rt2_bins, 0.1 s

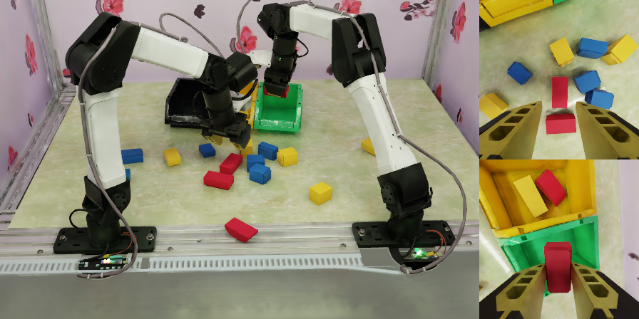R 478 -82 106, 33 6 -94, 90 -33 29, 31. L 248 50 78, 31 -15 -94, -45 -89 0, 46. Camera -835 50 748, 83 -2 -55, -2 -100 0

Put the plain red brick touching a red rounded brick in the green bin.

0 128 128 128 128 128 128 201 128 128 128 128 128 128 126
